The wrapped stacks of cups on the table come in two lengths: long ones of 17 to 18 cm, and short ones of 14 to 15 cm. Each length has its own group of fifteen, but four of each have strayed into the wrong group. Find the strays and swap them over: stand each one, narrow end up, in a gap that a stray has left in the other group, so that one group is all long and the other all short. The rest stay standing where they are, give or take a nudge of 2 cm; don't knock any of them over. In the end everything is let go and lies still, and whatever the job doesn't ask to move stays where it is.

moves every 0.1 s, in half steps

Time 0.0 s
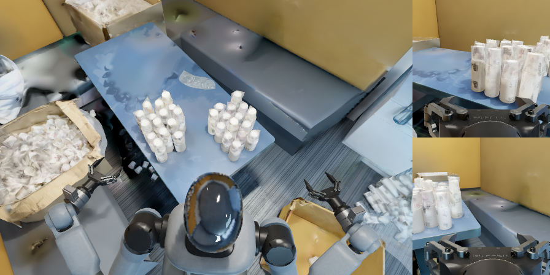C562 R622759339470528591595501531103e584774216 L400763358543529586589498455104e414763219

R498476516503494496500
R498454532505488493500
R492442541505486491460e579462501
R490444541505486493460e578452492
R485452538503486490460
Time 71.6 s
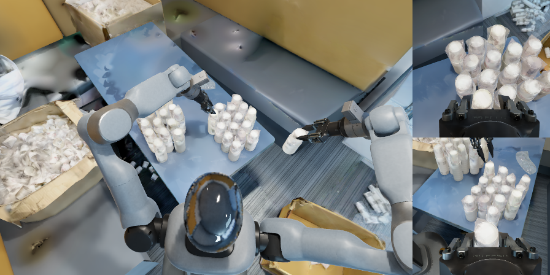C562 R593712362447579530549501587039e618647251 L514743413548587513527500404047e430646333

L487498506
L494498503
hold
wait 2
L504516503
L508532503
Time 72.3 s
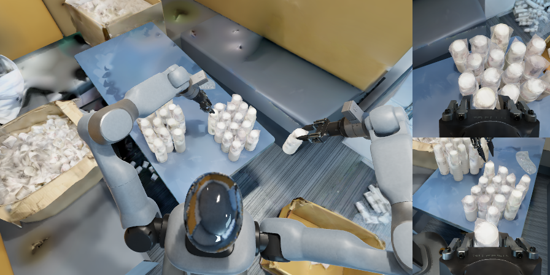C562 R593712362447579530549501587039e618647251 L513745414548587515528501404047e431646333

L508540499
L508532497
L508524499
L506520499
L506518499
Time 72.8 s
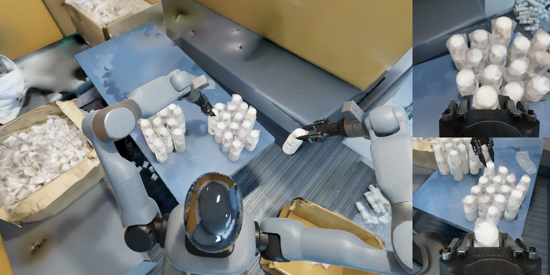C562 R593712362447579530549501587039e618647251 L515751415548587515528501404047e432648335

L506516499
L506516499
L506514499
L506514499
L505510497
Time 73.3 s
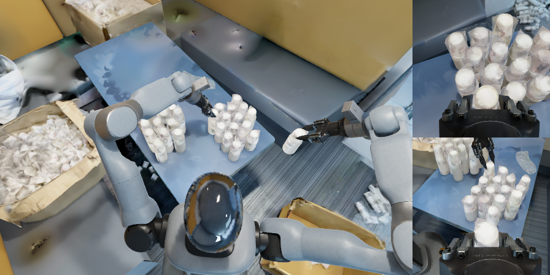C562 R593712362447579530549501587039e618647251 L515754415547587515528501404047e433650337

L505506497500498500478
L505504497500498500478
L503502496500500500484
L501502496498500500486
L501502496498500500486
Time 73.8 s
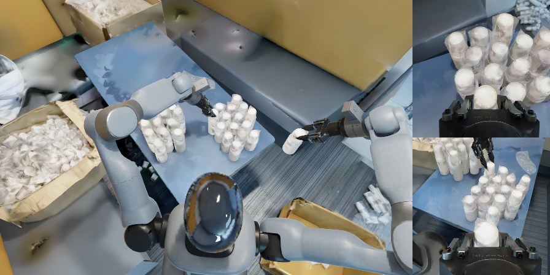C562 R593712362447579530549501587039e618647251 L516754415548587515529501404039e433650337

L500502498500500500486
hold
hold
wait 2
L500474500
L500446500
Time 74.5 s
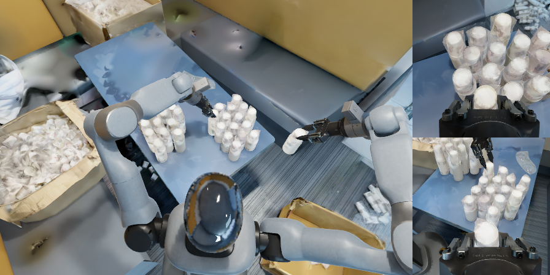C562 R593712362447579530549501587039e618647251 L516752413547587514529500404039e433649336

L501414506
L503402508
L503398508
L501398510
L501400510
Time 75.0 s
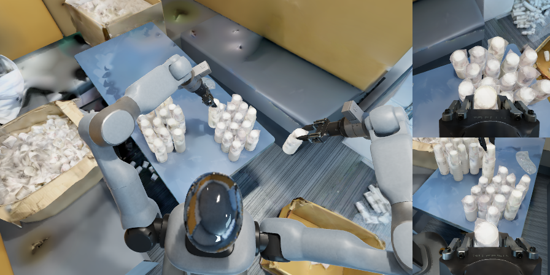C562 R593712362447579530549501587039e618647251 L516730413547587513529499404039e434642329

L499406510
L499442508e517480480
L501476508e514488490
L499496504
L500496502
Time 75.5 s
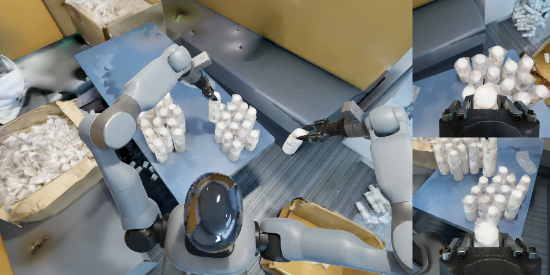C562 R593712362447579530549501587039e618647251 L516721414547587515529500404039e436639326

L500496502
L500496502
L500496502
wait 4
L498470500
L496442499
L477432505502494500490
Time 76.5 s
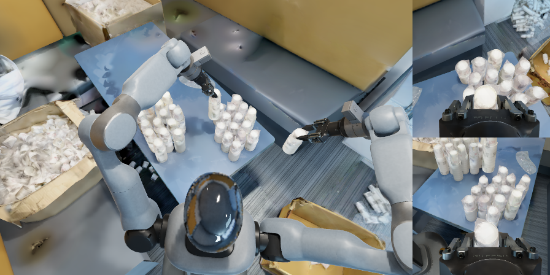C562 R593712362447579530549501587039e618647251 L515713414547587515529500404039e437638324

L459442506502490500490
L441462504500488500490e491480464
L431474503500486498490e489480462
L427486502500486500490
L428492498500486500490
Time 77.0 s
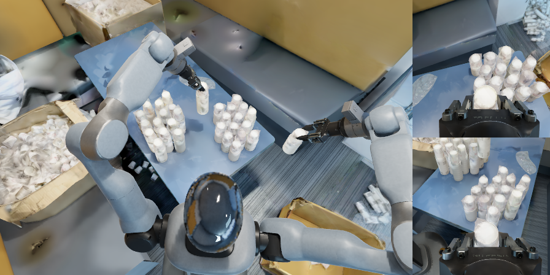C562 R593712362447579530549501587039e618647251 L500705415546587521540501408039e433633315

L428496498500486500490
L428494498498486500490e490488468
L427494500498486500490e500486470
L427494500500486502490
L430494498500486500490
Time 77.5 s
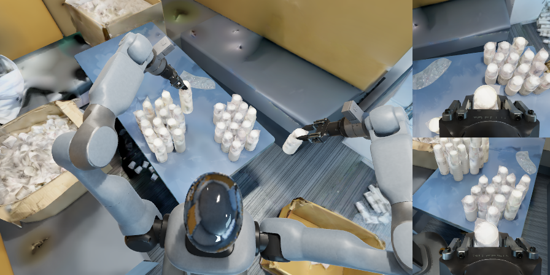C562 R593712362447579530549501587039e618647251 L481703415543587526551501414039e430631308

L428496498500486500490
L427496500500486500490e503490476
L429494500498486500490e513488478
L427494500498486500490
L427492502500486500490
